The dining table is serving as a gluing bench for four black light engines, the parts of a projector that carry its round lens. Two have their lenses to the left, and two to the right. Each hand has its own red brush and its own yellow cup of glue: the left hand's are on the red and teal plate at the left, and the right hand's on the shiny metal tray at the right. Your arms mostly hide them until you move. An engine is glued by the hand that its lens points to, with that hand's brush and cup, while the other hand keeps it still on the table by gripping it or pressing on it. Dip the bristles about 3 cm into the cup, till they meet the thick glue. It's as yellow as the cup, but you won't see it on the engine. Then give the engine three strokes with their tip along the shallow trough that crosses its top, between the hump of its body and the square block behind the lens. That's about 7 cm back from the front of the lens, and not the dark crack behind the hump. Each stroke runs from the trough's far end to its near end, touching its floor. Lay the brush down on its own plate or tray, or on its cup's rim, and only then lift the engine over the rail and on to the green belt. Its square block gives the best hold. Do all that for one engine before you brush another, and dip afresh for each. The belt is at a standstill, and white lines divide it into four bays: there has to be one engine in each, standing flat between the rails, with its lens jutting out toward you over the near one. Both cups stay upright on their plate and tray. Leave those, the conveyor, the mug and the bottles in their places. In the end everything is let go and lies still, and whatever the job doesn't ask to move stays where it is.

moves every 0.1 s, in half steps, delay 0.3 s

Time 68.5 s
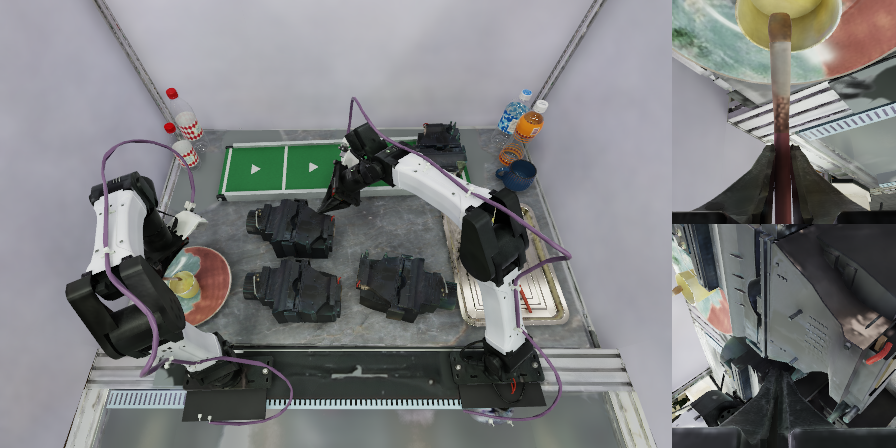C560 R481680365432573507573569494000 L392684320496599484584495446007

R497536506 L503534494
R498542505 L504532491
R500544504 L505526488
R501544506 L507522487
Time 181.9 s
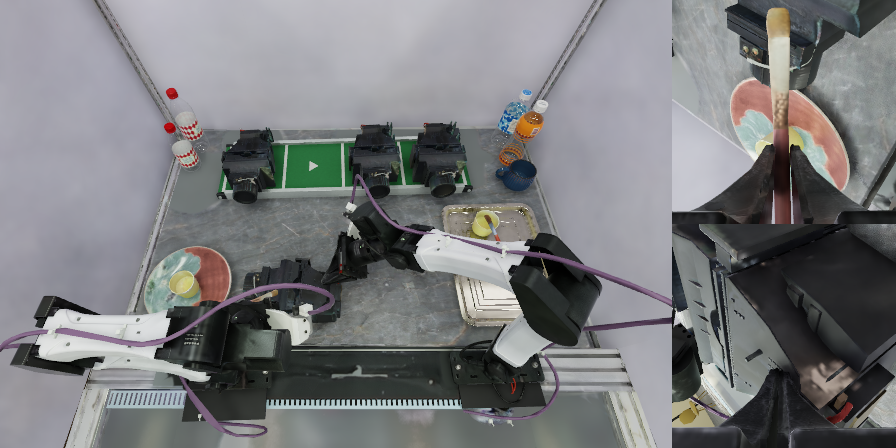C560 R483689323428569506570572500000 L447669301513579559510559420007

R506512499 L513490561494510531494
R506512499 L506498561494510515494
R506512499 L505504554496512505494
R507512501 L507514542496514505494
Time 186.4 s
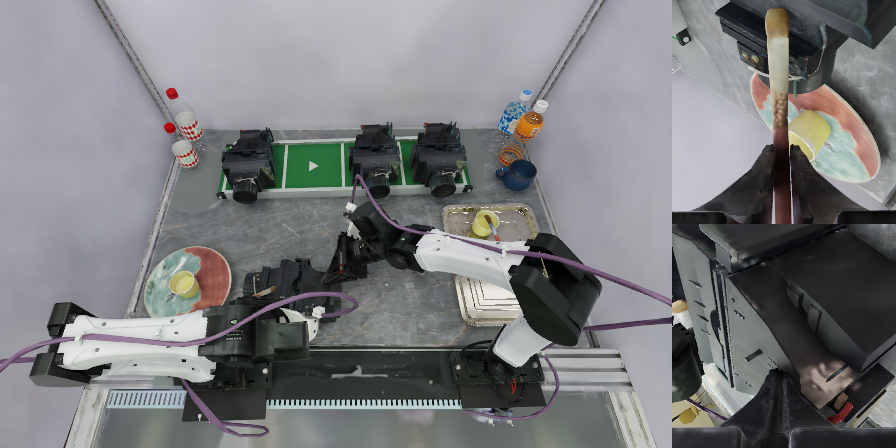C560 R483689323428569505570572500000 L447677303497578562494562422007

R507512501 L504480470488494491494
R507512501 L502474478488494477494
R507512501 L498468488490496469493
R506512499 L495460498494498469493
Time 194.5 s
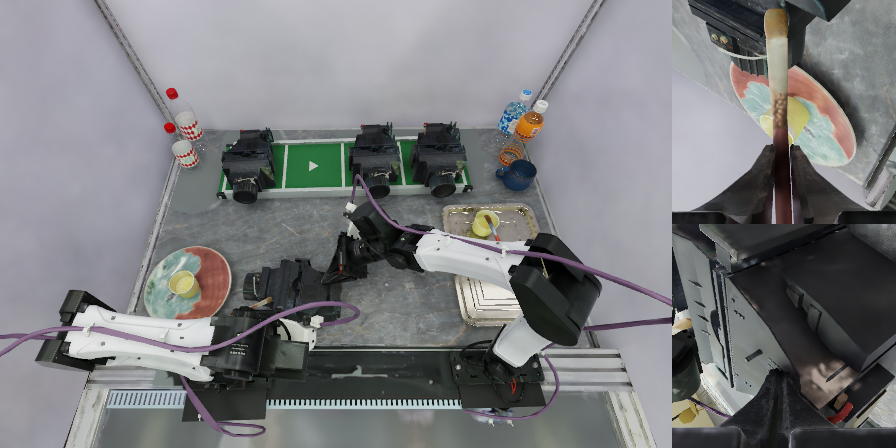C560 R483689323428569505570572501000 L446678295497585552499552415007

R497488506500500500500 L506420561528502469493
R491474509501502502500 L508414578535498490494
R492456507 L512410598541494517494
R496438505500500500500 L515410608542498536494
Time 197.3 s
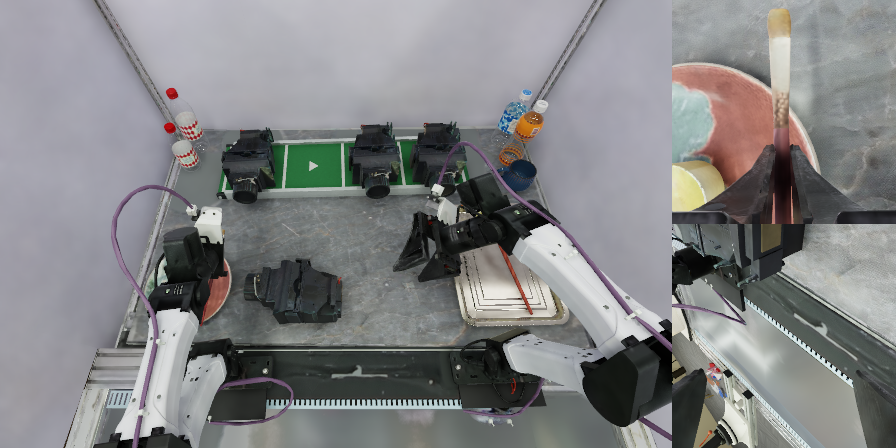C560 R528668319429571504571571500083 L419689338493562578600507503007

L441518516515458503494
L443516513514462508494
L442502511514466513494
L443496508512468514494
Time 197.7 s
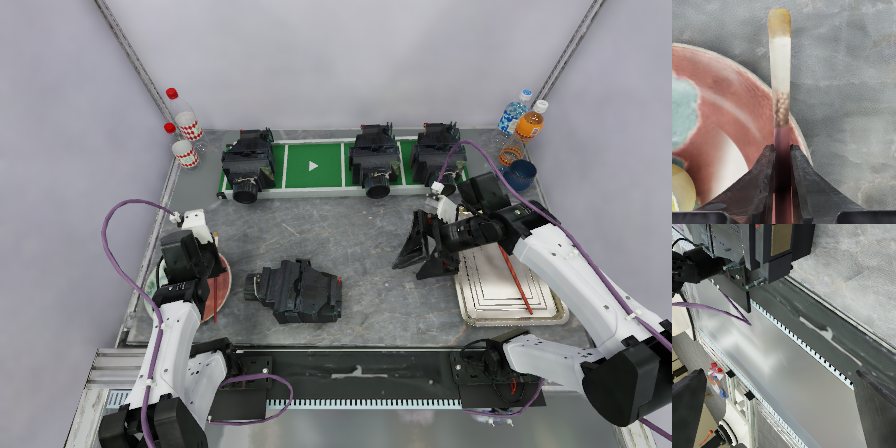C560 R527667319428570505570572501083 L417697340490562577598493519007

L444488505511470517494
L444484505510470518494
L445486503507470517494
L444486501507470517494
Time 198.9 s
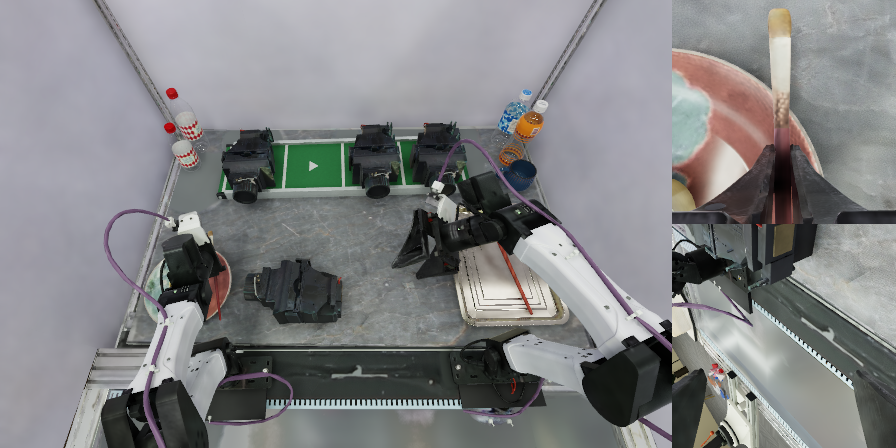C560 R527666319428569505570572501083 L413698342481557580596493527007

L494500497
hold
hold
hold
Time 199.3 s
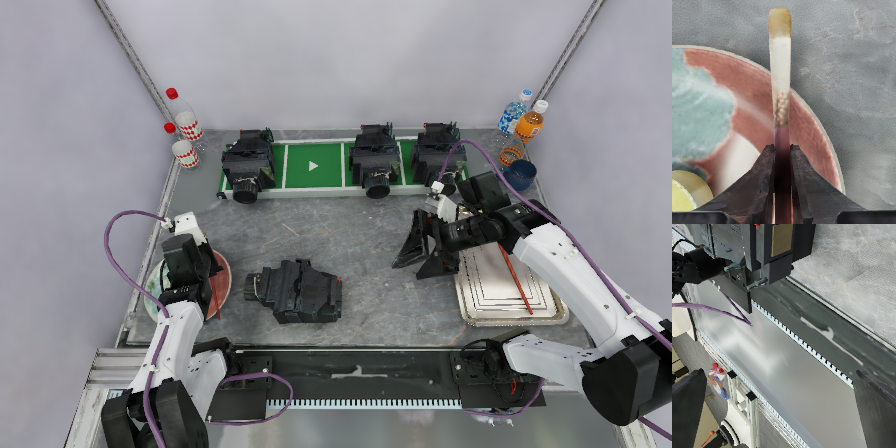C560 R527667319429570505570571500083 L410698341475557578595497532007

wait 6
L503506501
L501512502501500502494
L500518500
L501524502
L501522506
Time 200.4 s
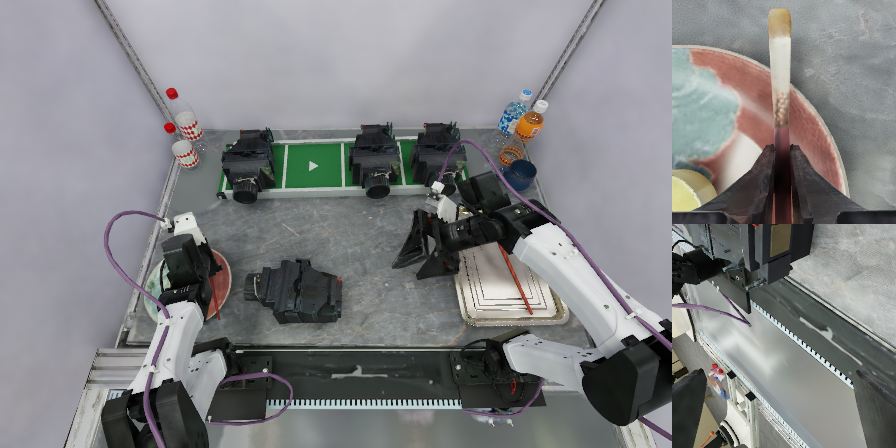C560 R527667319429570505570571500083 L410698341475557578594497533007

L500520509
L500516509
L500514509503502501494
L500508509
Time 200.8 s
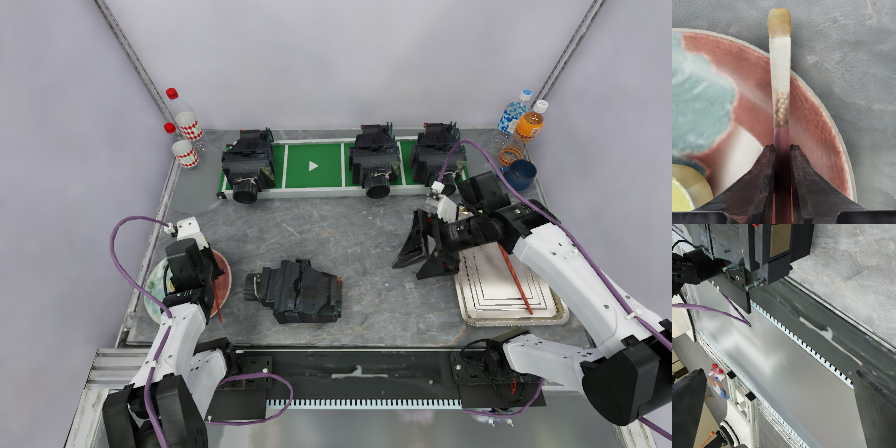C560 R527667319429570505570571500083 L410703340475558578594497533007

L500504509
L499500507
L498500505
L500500504500500500514
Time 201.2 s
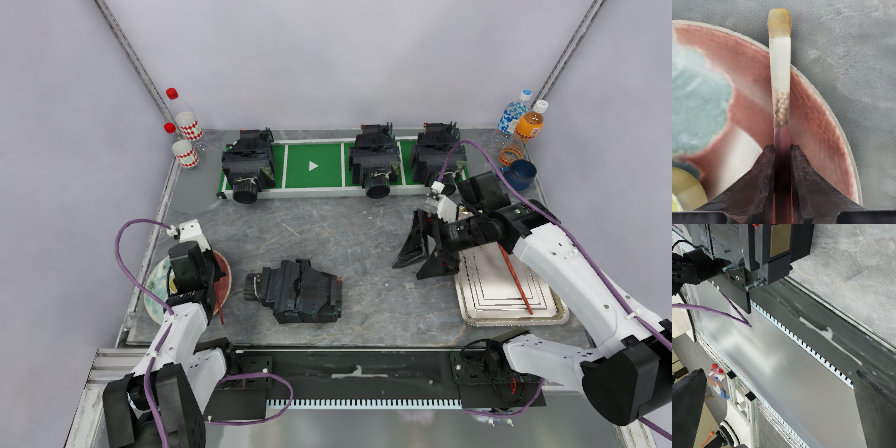C560 R527667319429570505570571500083 L410705341475558578594497533007

L499502503500500500513
L499502503500500500511
hold
hold
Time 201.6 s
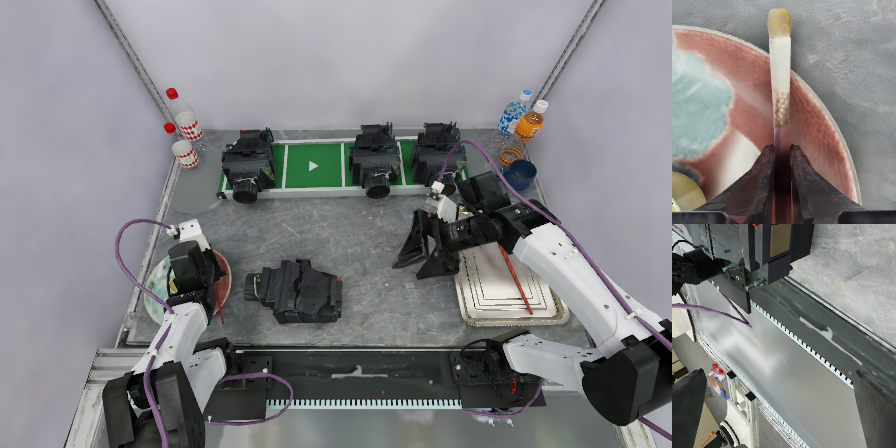C560 R527667319429570505570571500083 L410705341475557578594497533018

hold
hold
L501500497497500499500
L503500496495500498500
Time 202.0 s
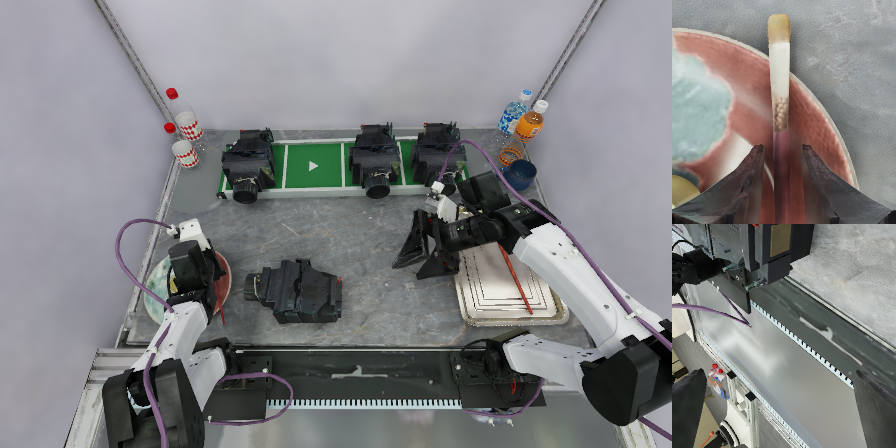C560 R527667319429570505570571500083 L410705341475557578594497533019

L501474502
L499448507497502499500
L510418510499512498500
L521398509502524499500
L535400493495546503500
L547410477488564507500
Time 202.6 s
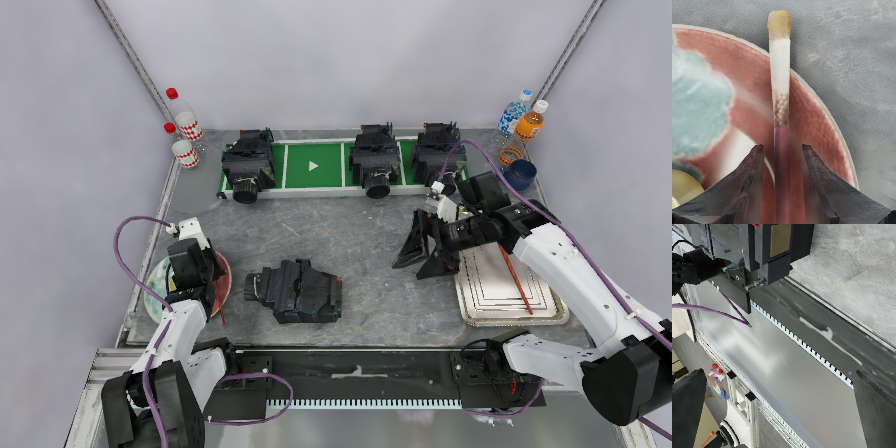C560 R527667319429570505570571500083 L410701342475557578595497532019

L556422461481582515515
L566426450479596520515
L579436441478606523528
L590444435479610525518
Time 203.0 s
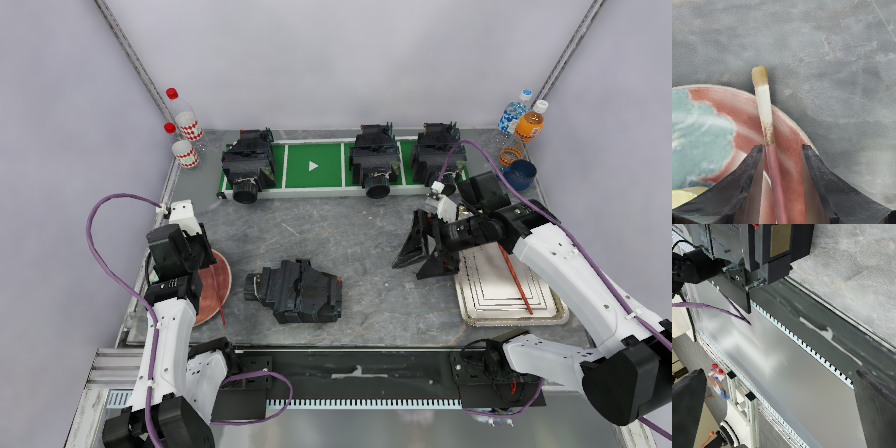C560 R527667319429570505570571500083 L413682342494556583600502506028

L599454430478614523530
L601460427477614524518
L601460427476616522529
L603464426476616522517
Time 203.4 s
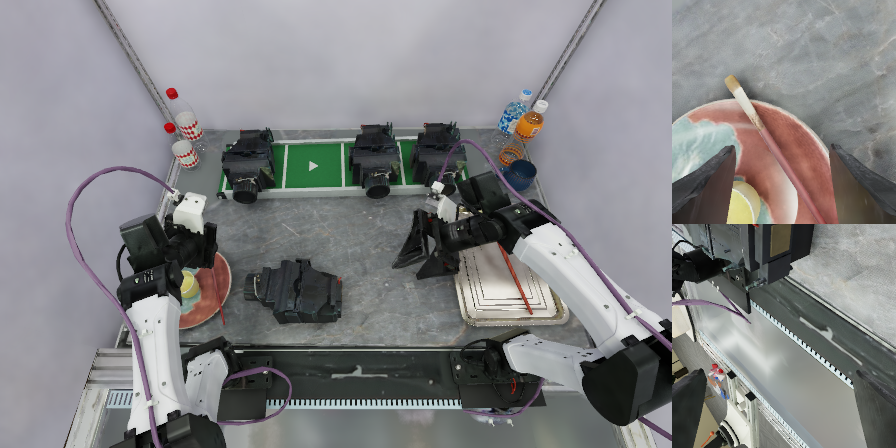C560 R527667319429570505570571500083 L421672337520561576593514465055

L603464421475616521512
L599462419476614520500
L594476422473610517500
L591488425472606515500
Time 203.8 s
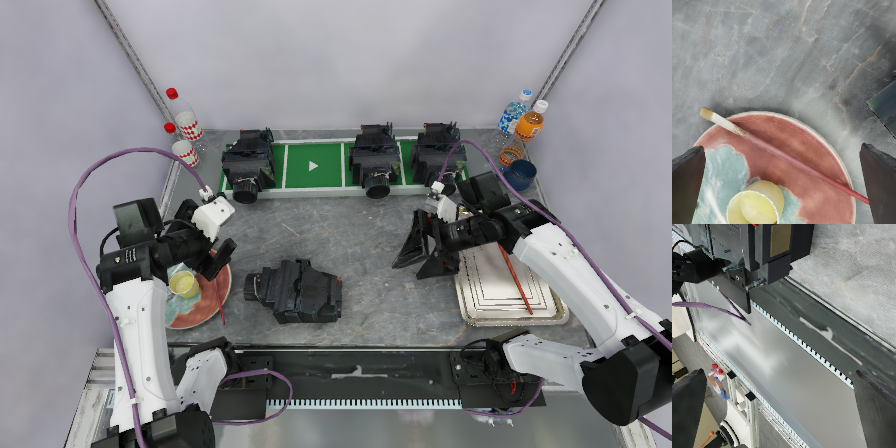C560 R527667319429570505570571500083 L431665331544573553560520422084

L581524431472586511500
L568548436473568508500
L545564444482542505500
L530576450486522503500
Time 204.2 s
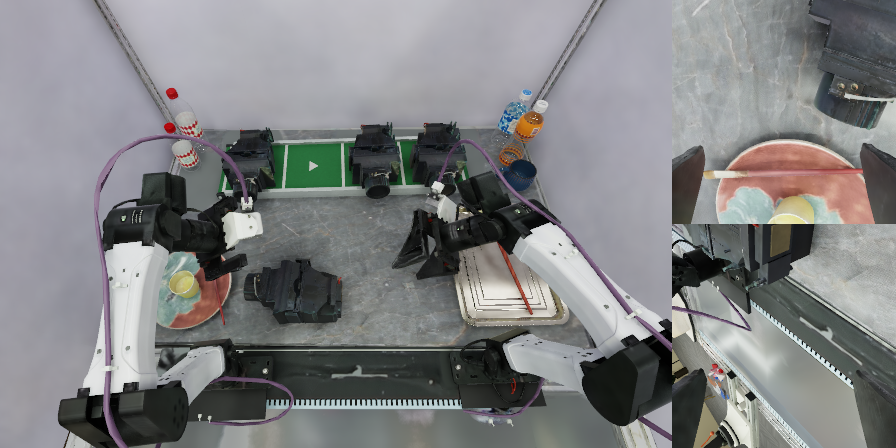C560 R527667319429570505570571500083 L444663326556581518510515402084

L522572461489510501500
L521556475
L521536484
L519528485499500498500
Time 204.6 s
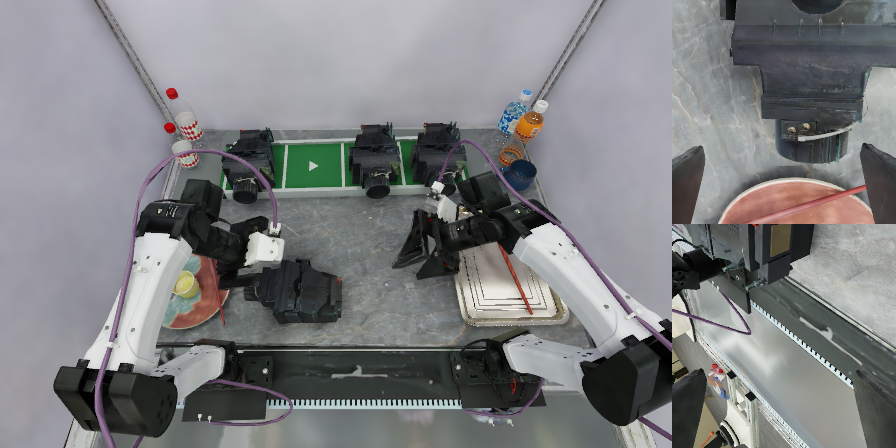C560 R527667319429570505570571500083 L450674320555583502492507401084

L513516486
L508508485
L502502483493496499500
L502502478491496500500
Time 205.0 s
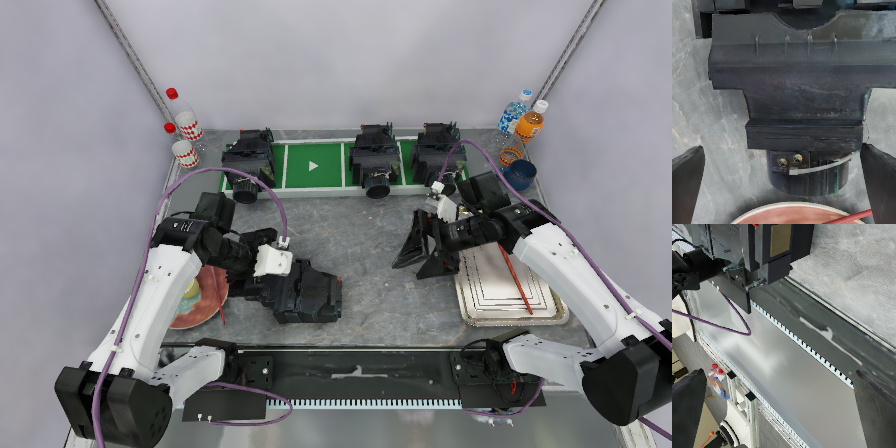C560 R527667319429570505570571500083 L453680320556583503489511401084

L501504477490498499500
L501504477488498499500
L501504477490498499500
L502502478491498500500
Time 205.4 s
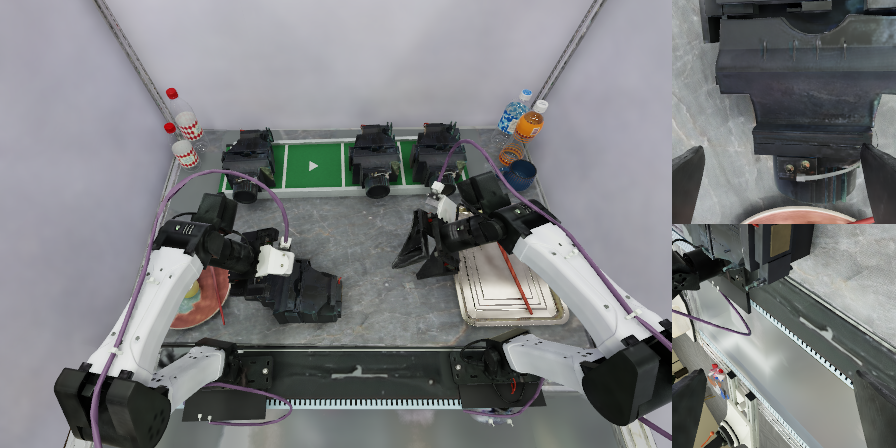C560 R527667319429570505570571500083 L453680321556583505490512401084

L501502481493500499500
L501500488
L499502494
hold
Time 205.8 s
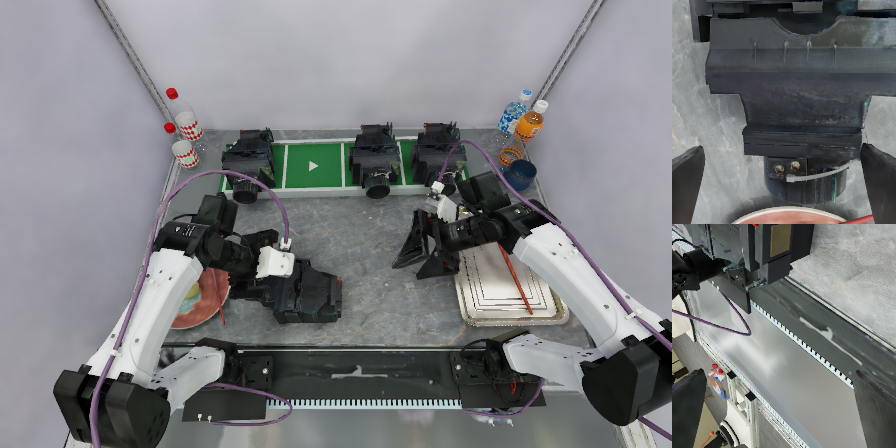C560 R527667319429570505570571500083 L453680319556583503491510401084

hold
hold
hold
hold
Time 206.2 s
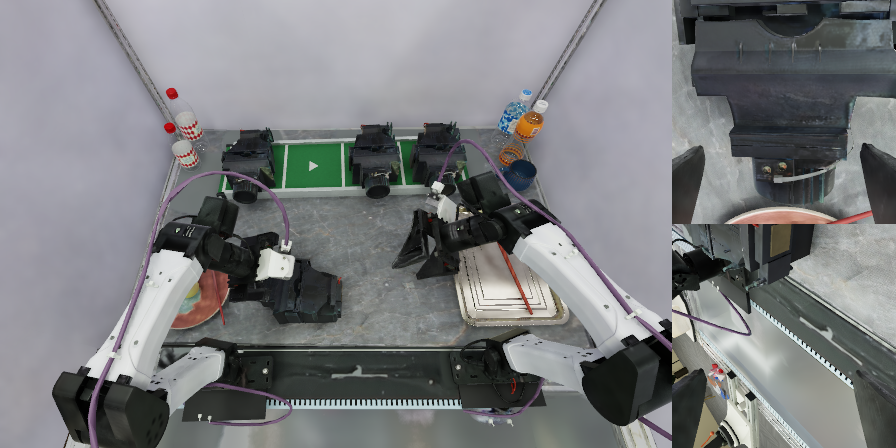C560 R527667319429570505570571500083 L453680318555583501491508401084

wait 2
L502504504497500499500
L502508504496500500500
L500518504489500501500
L498524505485500501500
L499532503480500504500
L496534502478500505500
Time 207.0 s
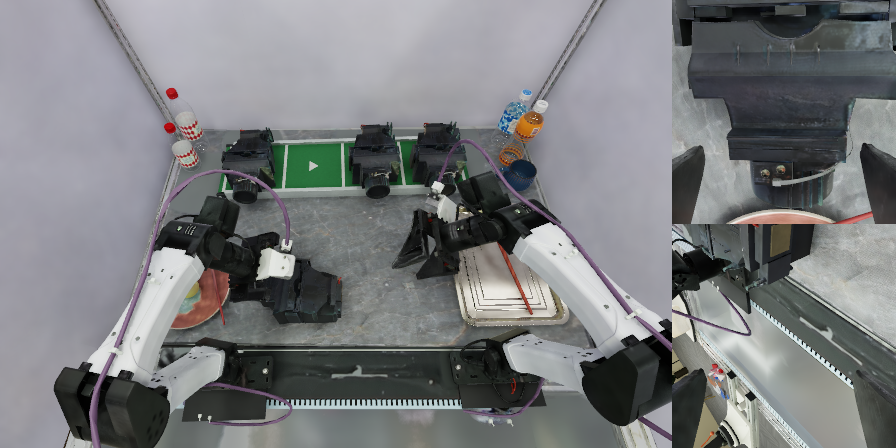C560 R527667319429570505570571500083 L453681318555583499491505401084

L497534499478500505500
L496534497478500505500
L497536499483500502500
L497538499488500502500
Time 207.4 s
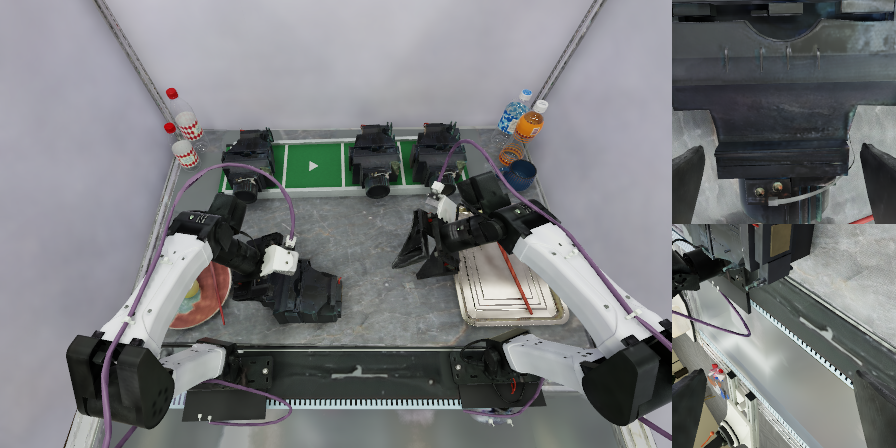C560 R527667319429570505570571500083 L453687318553584488491492401084

L499538503498500501500
L499534507508498498500
L500530509517498498500
L502524512520498496500
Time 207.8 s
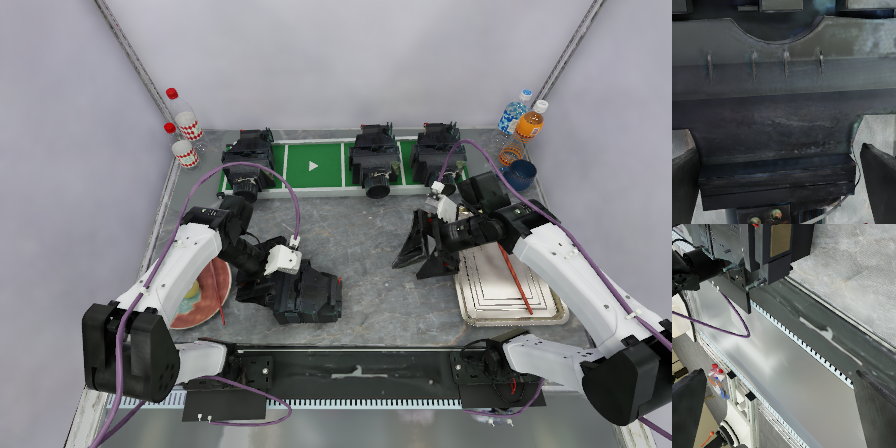C560 R527667319429570505570571500083 L453693317552583480491483402084

L502512517523498497500
L503506519520498496500
L503500519514498497500
L503496514511498499500
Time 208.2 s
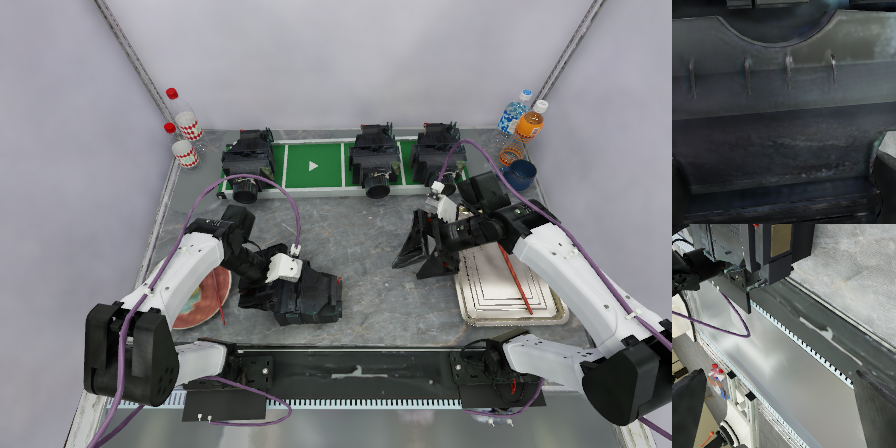C560 R527667319429570505570571500083 L453698316553584484490487401084

L503494514508498498500
L501494511506498499500
L501494511506498499500
L502494508
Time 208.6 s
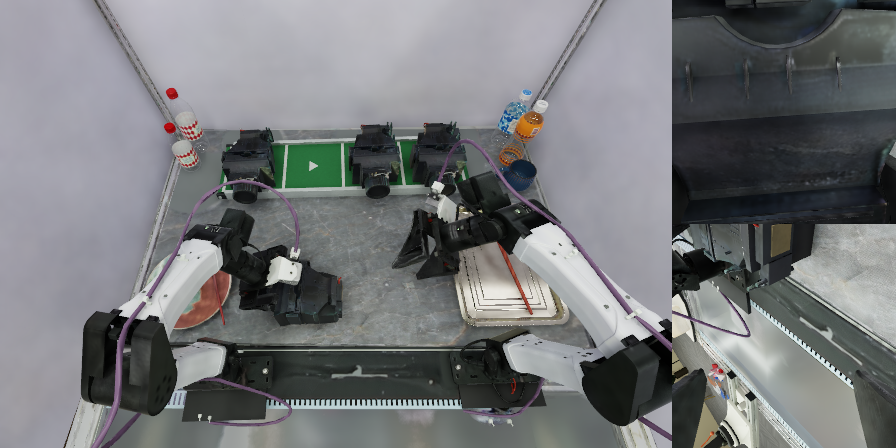C560 R527667319429570505570571500083 L453699317553584487490491401084

L501494506
L501496506
L500498504
hold
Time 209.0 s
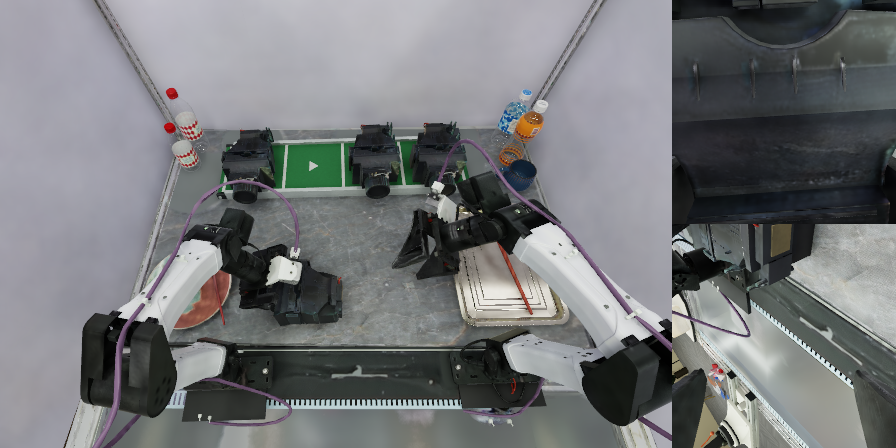C560 R527667319429570505570571500083 L453698317554584489491493401084

hold
L502506504
L503512505
L502520504
L504528503
L502532499
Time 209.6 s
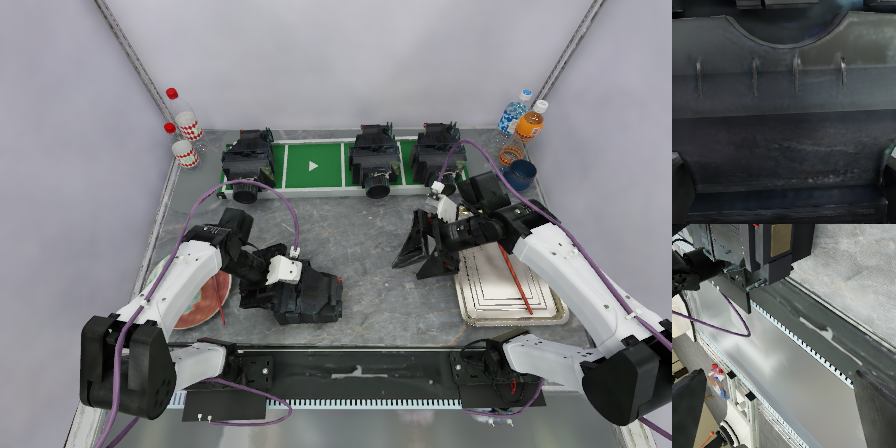C560 R527667319429570505570571500083 L454698317554584490492493401084

L503532496
L502526495
L502522495
L500516496
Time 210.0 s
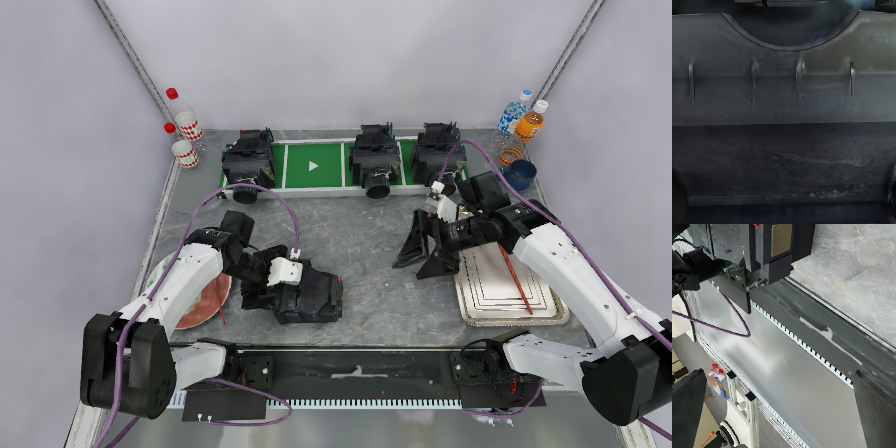C560 R527667319429570505570571500083 L454702318554584491492495400084

L499514494
L499510494
L501510493
L501510493
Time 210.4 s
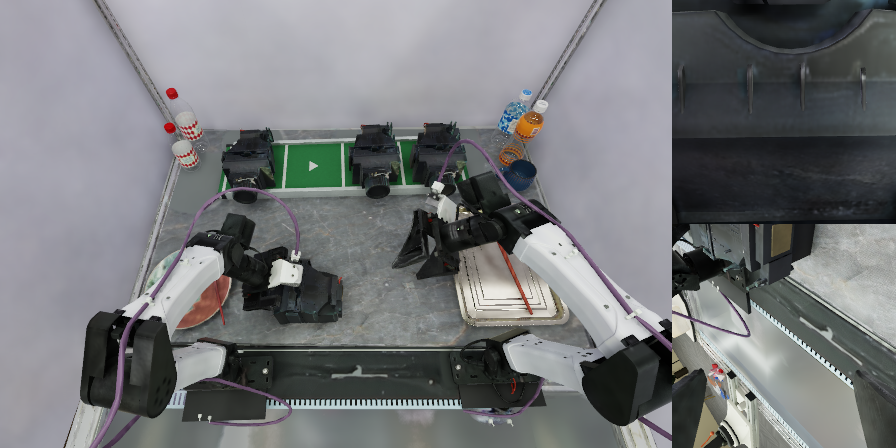C560 R527667319429570505570571500083 L454703318554584492492495400084

L501510493
L499508494496502502460
L499504494496502502460
L498502496498502501460
L498502496498502501460
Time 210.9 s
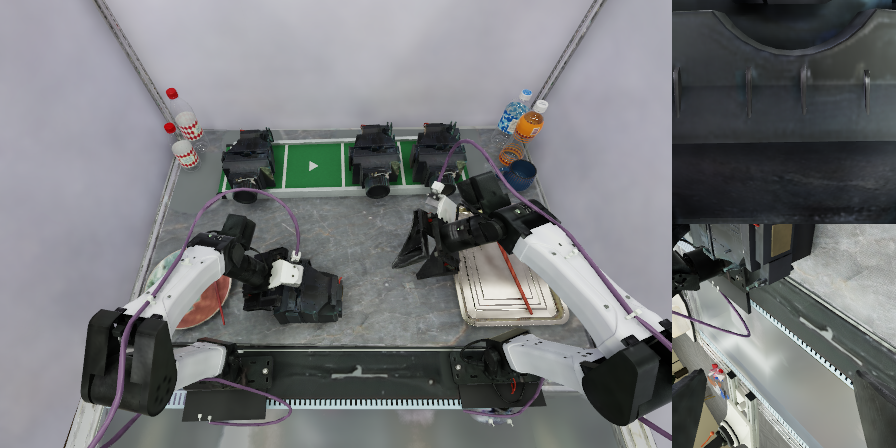C560 R527667319429570505570571500083 L454704318554583491492494400079

L498502496498502501460
L497498495
L497496495496502502490
L499472503
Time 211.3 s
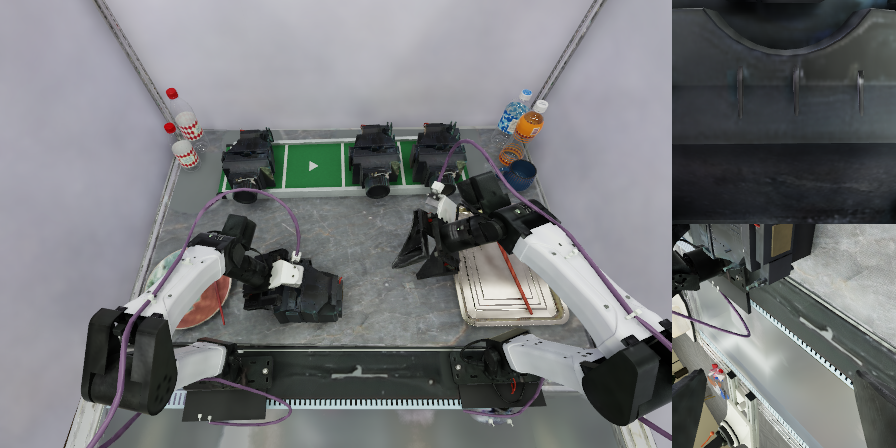C560 R527667319429570505570571500083 L454704318554583491492494400079

L501450511501502502490
L499426507
L500406504
L501408502505500497490
L502418495504500495490
L501440493
L502456492
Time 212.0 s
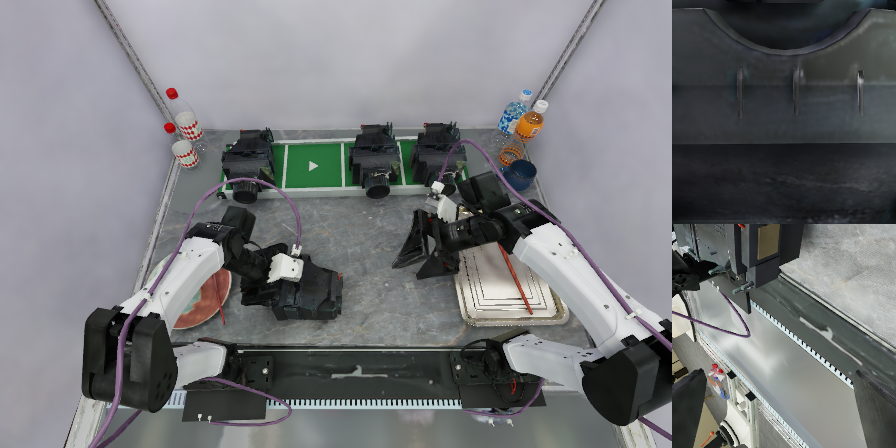C560 R527667319429570505570571500083 L454696319552584489492492401079

L504466498504502495490
L506466503507502496490
L507466508509502495490
L506466511511502494490
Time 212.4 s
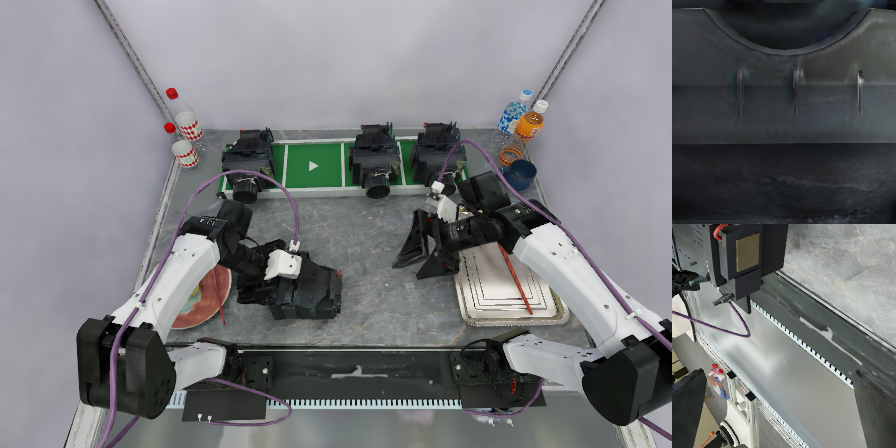C560 R527667319429570505570571500083 L453693317552584487492489401079

L506470511511500494490
L506482506507500496490
L504492500
L504500500
